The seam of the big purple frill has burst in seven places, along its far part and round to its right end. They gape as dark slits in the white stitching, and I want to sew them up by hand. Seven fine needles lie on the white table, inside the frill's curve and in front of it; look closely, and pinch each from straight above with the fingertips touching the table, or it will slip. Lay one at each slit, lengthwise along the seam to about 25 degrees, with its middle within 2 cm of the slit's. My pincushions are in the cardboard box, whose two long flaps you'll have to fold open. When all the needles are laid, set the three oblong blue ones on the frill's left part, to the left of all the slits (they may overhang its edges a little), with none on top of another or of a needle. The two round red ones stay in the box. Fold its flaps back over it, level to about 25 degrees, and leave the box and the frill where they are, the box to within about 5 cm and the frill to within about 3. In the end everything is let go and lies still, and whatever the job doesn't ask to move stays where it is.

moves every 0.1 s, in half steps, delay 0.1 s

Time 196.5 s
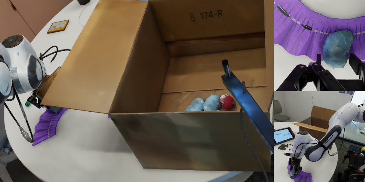C543 R326711479480597516439500421055e364585373

R517348483494506502500
R527332465488512502500
R546334450482524499500
R556340438478532499500
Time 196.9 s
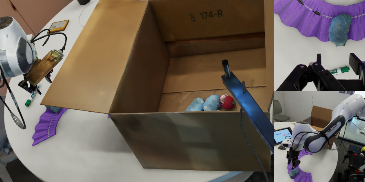C543 R329689483480596518434500425055e366574368

R565350432476536501500
R573358431474538501500
R577362431474540499500
R577362433476540499500
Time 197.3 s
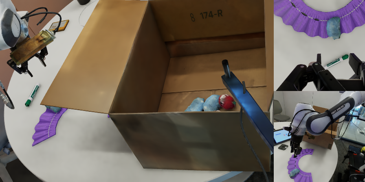C543 R339666478482598513421494440055e367560360

R577366435476540499500
R579368433476542501500
R587376431476544501500
R595384434476544503500
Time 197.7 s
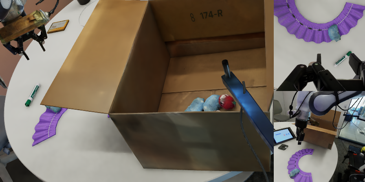C543 R351646472485599507409489460055e369551352

R605396434476546503520
R611406434476546503520
R602428440478540503516
R590446443480536503506
